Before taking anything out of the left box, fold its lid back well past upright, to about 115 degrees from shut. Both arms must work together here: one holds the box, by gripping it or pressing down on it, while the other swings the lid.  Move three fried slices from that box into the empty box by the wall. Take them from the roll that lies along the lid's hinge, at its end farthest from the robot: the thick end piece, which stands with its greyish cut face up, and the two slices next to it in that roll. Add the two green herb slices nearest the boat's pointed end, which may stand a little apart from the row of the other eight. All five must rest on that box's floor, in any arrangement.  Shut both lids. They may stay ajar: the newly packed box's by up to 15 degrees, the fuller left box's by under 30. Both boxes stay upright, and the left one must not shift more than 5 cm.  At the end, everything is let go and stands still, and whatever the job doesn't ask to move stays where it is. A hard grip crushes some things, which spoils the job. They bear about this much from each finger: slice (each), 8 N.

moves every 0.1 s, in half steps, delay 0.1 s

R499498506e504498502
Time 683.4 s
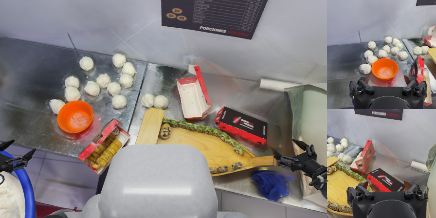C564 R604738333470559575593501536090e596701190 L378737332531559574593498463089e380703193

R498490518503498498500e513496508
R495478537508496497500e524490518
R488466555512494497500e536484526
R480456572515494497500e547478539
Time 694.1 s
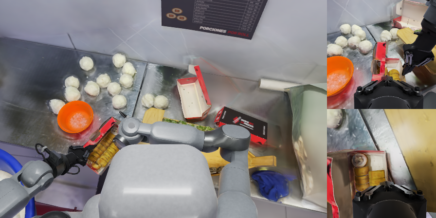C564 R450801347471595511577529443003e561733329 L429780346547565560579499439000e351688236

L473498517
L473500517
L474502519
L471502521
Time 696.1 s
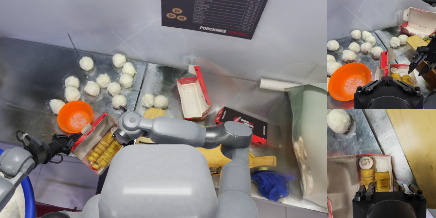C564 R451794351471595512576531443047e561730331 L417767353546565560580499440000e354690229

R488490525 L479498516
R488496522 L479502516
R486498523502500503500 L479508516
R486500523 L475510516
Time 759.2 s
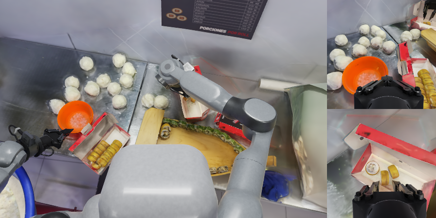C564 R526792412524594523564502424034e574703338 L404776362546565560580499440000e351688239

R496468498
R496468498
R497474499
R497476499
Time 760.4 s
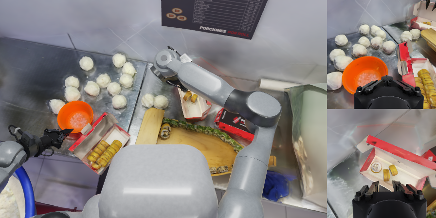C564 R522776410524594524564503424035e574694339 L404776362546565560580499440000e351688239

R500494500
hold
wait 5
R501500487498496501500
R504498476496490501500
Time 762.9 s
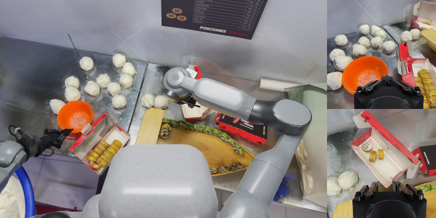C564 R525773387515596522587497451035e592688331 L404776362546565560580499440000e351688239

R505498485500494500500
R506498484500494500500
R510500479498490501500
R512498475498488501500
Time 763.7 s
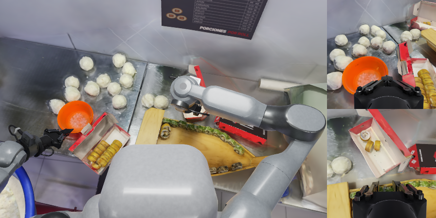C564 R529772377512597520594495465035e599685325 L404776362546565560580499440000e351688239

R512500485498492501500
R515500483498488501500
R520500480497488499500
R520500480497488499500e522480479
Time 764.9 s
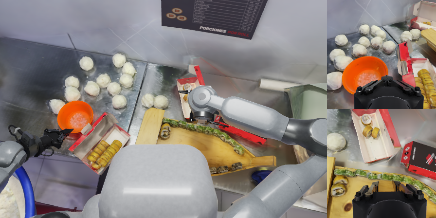C564 R539772365507598517600495492035e611681313 L404776362546565560580499440000e351688239

R527498490497488499500
R526500488498486501500
R528502489498486501500
R527502487496488501500e517480472
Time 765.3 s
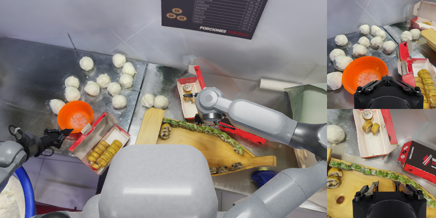C564 R543772363505599515600494502035e614678308 L404776362546565560580499440000e351688239

R517500494498494501500e506472484
R519496497500494500500
R523498492497488499500
R528502489497488499500
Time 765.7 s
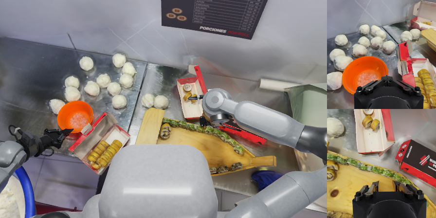C564 R548772361504599513599494510035e617675304 L404776362546565560580499440000e351688239

R527502490498490501500
R527502487498490501500e512474471
R526500488498490501500e495418482
R528496491499488498500
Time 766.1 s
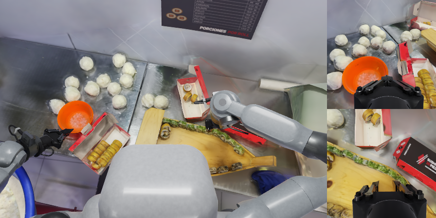C564 R552774357502599511598496518035e618671299 L404776362546565560580499440000e351688239

R536492496499488496500
R537492495499488496500e451374494
R539492494498488497500e450390492
R541494493499486496500
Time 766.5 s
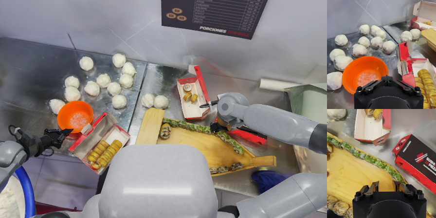C564 R557774355500600509596498527035e612649297 L404776362546565560580499440000e351688239

R536496493499488496500
R527498487496490498500e463444495
R528498489496488498500e462446496
R535498491498488497500
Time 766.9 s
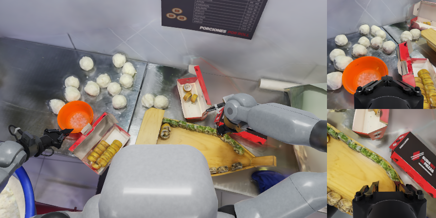C564 R562774353500600507593497536035e606637295 L404776362546565560580499440000e351688239

R534500490499488498500
R528500489497488499500e480472491
R526500488497490499500e475468498
R530498490496488498500
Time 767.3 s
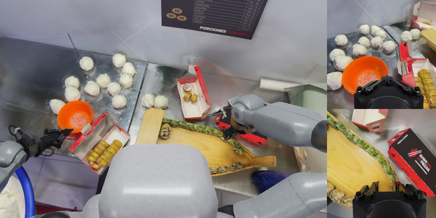C564 R568774350500600506590498544035e603632293 L404776362546565560580499440000e351688239

R530500488496484498500
R525500491497486499500e480478499
R522502490497488502500e466468506
R529498493496488498500
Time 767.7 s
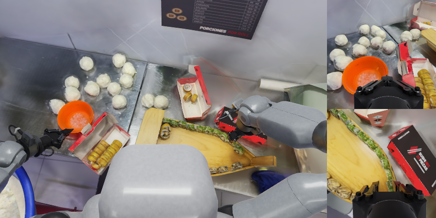C564 R572774348499600503585499553035e600628292 L404776362546565560580499440000e351688239

R520498494498494497500
R513502494499496498500e463476512
R512504492498494501500e454472518
R523506487496494498500
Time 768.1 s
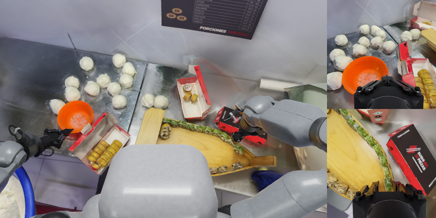C564 R575774347498600503582500557035e595624294 L404776362546565560580499440000e351688239

R520506490498494497500
R512506492e482490509
R506504491498496501500e479490509
R511504488
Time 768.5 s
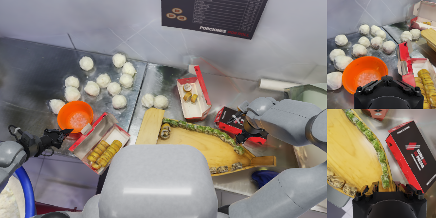C564 R578775346499600502580500560035e591622295 L404776362546565560580499440000e351688239

R512504492497496499500
R508504495
R507504496500496500500
R507506493
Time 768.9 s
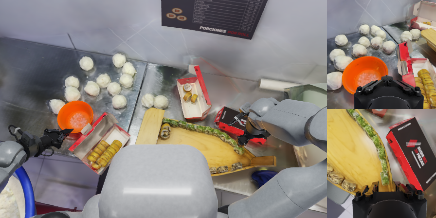C564 R580776344500600501578500562035e590622296 L404776362546565560580499440000e351688239

R506504491498496501500e495498503
R507504493e495498503
R510504493499496498500
R508504495
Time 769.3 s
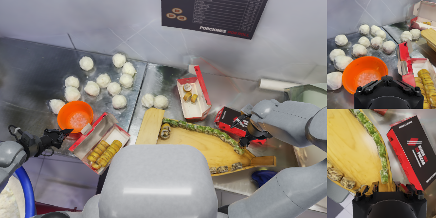C564 R582776343499600501577500564035e590621296 L404776362546565560580499440000e351688239

R507504493497496499500
R505504492
R503502498
hold
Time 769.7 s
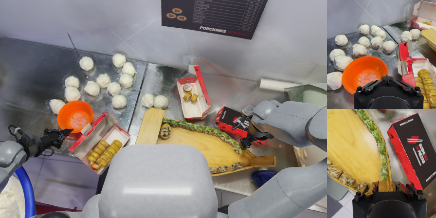C564 R583777342500600500575500566035e590622296 L404776362546565560580499440000e351688239

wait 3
R497512499500498500500
R494524502500494500500
R491530501500492500500
R491530501500492500500
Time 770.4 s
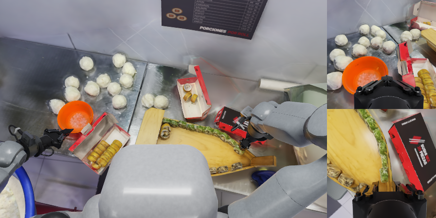C564 R582780342500600500574500568035e590623298 L404776362546565560580499440000e351688239

R491524501498494501500e519524511
R494520502e520522506
R495520503
R498520501
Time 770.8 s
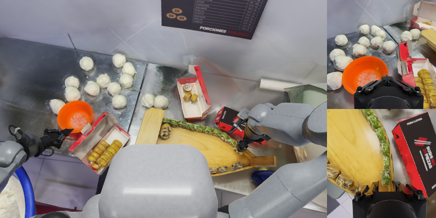C564 R581785342500600499571501570035e593627301 L404776362546565560580499440000e351688239

R498518501
R498518501
R498518501
R498512501501500502495e514514500
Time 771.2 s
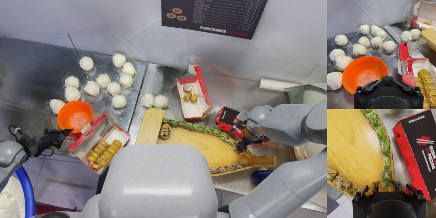C564 R581788342500600499571501570035e594630303 L404776362546565560580499440000e351688239

R499504503503500501495e511508495
R499500503502500499495
R497498502500500500495
R497500502500500500495
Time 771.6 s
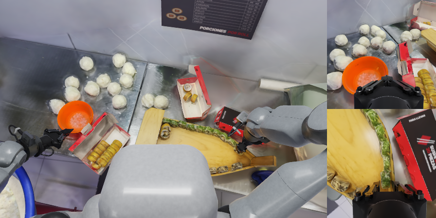C564 R581789343500600499571501570029e595631303 L404776362546565560580499440000e351688239

R498500501500500500495
R500500500500500500495
R500500500500500500495
R500500500500500500495
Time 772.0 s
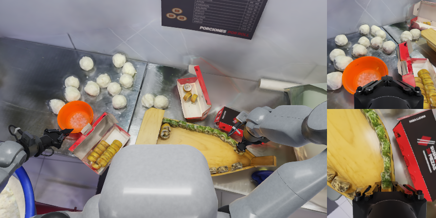C564 R581789343500600499571501570023e595631303 L404776362546565560580499440000e351688239

R500500500500500500495
R500500500500500500495
hold
hold
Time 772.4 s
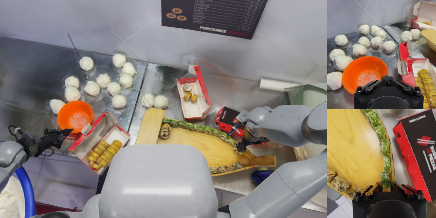C564 R581789343500600499571501570018e595631303 L404776362546565560580499440000e351688239

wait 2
R500488500
R500476500
R501468502
R501468502
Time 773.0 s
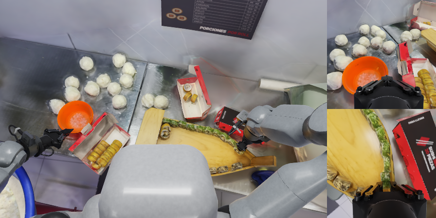C564 R581786343499600499571501570018e595629301 L404776362546565560580499440000e351688239

R501474502
R500476500
R502472499
R502470499
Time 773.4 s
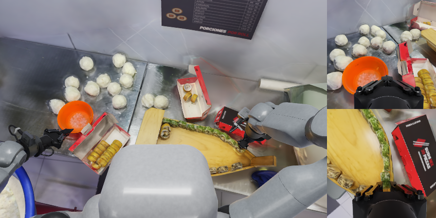C564 R581781343499600499571501570018e593626298 L404776362546565560580499440000e351688239

R503468501
R502468499
R503468501
R503476501
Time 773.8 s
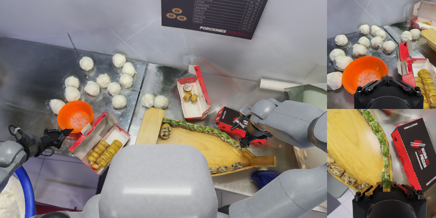C564 R581775343499600499571501570018e592622294 L404776362546565560580499440000e351688239

R501476502
R502472499
R502468499e477476484
R503468501e474476486
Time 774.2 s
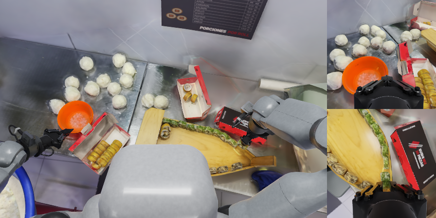C564 R581770343499600499571501570018e590619290 L404776362546565560580499440000e351688239

R503468501
R503470501
R503470501
R502472499
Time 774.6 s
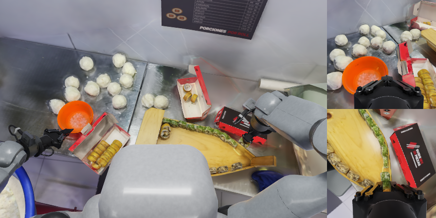C564 R581764343499600499571501570018e586615287 L404776362546565560580499440000e351688239

R503472501
R502470499
R503468501e476480485
R504468502e473480484
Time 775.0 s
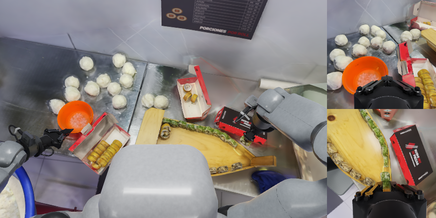C564 R581758343499600499571501570017e584612283 L404776362546565560580499440000e351688239

R504468502
R504468502
R504468502
R504472502
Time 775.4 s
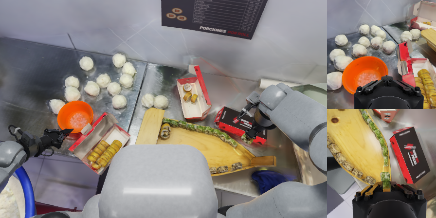C564 R581752343499600499571501570017e580609280 L404776362546565560580499440000e351688239

R504484502
R503494501
hold
hold
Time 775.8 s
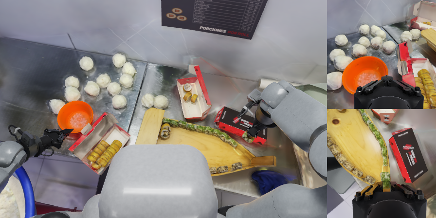C564 R581749343499600500571501570017e579608278 L404776362546565560580499440000e351688239

R501500502499496498500e499500503
R496500512498488497500e497502514
R487502528498474494500e494506530
R480506542496462491500e489510545
R469510551494452487500e485514562
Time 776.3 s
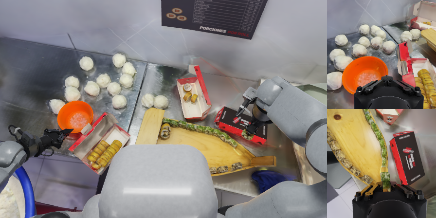C564 R580749347503600498561499579017e578609282 L404776362546565560580499440000e351688239

R456514564493444486500e483520573
R440516570493438486500e480528580
R428522576491434487500e479534585
R416526576491432487500e479542588
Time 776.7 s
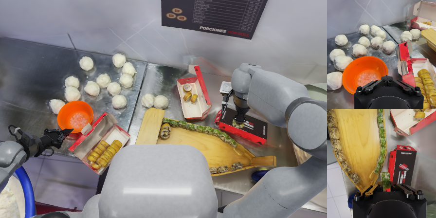C564 R571751360516599498523498597017e575613296 L404776362546565560580499440000e351688239

R405528578494432487500e479550588
R394528576495436489500e477556586
R389530572496440491500e477560582
R389528568497444492500e478564576
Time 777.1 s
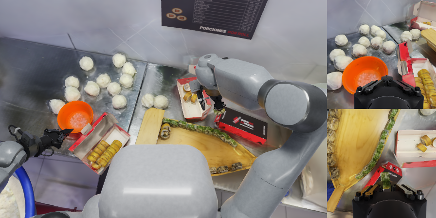C564 R553755377526596505476502597017e571623313 L404776362546565560580499440000e351688239

R391526559499452496500e480564568
R396522553501460497500e482560557
R409516543501466497500e484556549
R425512535503474498500e486548538
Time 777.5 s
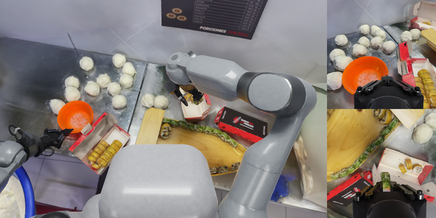C564 R534759390528595514445504584017e567635325 L404776362546565560580499440000e351688239

R443510523503482501500e491536527
R464508511501490502500e495522515
R486504504e497510507
R496502501
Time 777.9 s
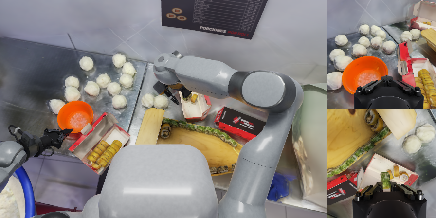C564 R524760394526595519436502577017e566641330 L404776362546565560580499440000e351688239

hold
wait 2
R503512501
R508524502
R510530501
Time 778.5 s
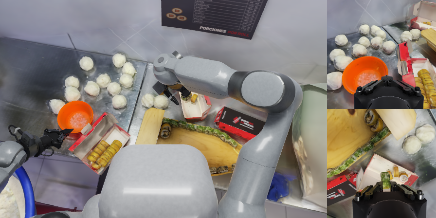C564 R524762395526595519436502577017e566642331 L404776362546565560580499440000e351688239

R513530501
R513530501
R513532501
R513530501
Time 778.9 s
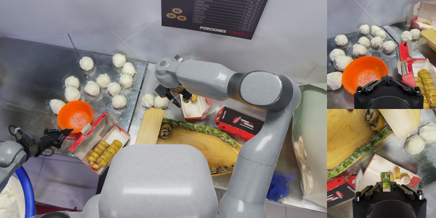C564 R525767395526595519436502577017e566645332 L404776362546565560580499440000e351688239

R513530501
R511530502e511526510
R513530501e511528510
R509532499
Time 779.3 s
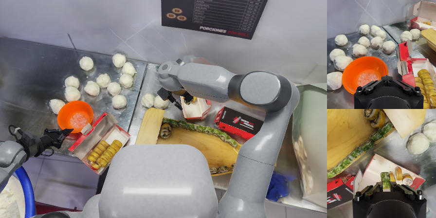C564 R528773395526594520436502577017e567648334 L404776362546565560580499440000e351688239

R509530503
R511530502
R513530501
R513530501
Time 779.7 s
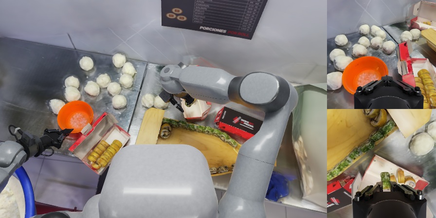C564 R529779396526595519436502577017e568652335 L404776362546565560580499440000e351688239

R513530501
R514530500
R514530500
R513530501
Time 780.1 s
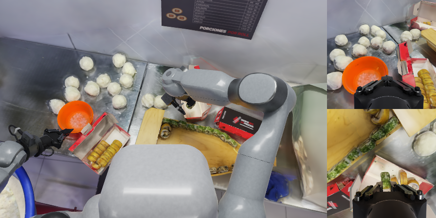C564 R531784396526595519436502577017e568655336 L404776362546565560580499440000e351688239

R513532501
R511524502
R512524500
R513526501
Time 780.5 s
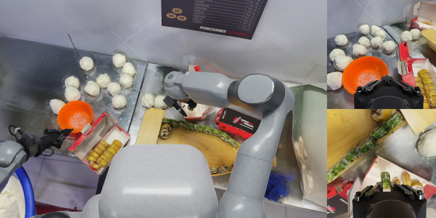C564 R532789396526595519436502577017e569659337 L404776362546565560580499440000e351688239

R513530498
R514530500
R513530501
R513530498
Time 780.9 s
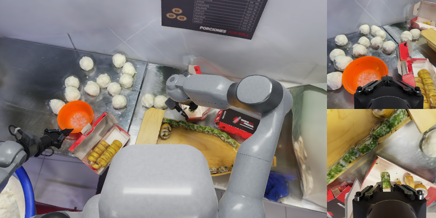C564 R534795396526595519436502577017e569662338 L404776362546565560580499440000e351688239

R513530498
R513528498
R512522500
R510518501
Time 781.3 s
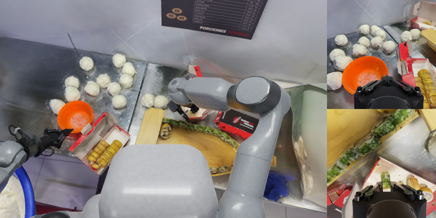C564 R536800396526595519436502577017e569665339 L404776362546565560580499440000e351688239

R508514502
R507514500
R504510499499500498512
R504504499499500498512
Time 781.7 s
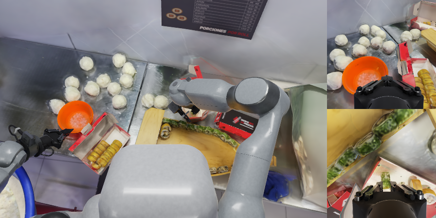C564 R537803396526595519436502577019e569667339 L404776362546565560580499440000e351688239

R503502501500498500509
hold
hold
hold
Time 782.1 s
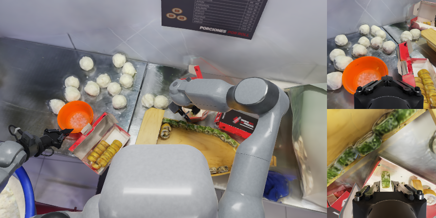C564 R537803396526595519436503576029e569667340 L404776362546565560580499440000e351688239

hold
R497488499
R493476500
R489470502
R487470502
R488474500
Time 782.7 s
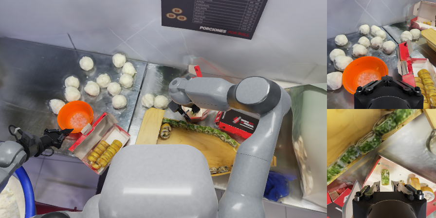C564 R537799396526595519435503576029e569664339 L404776362546565560580499440000e351688239

R488474500
R487472499
R486470500
R487468502
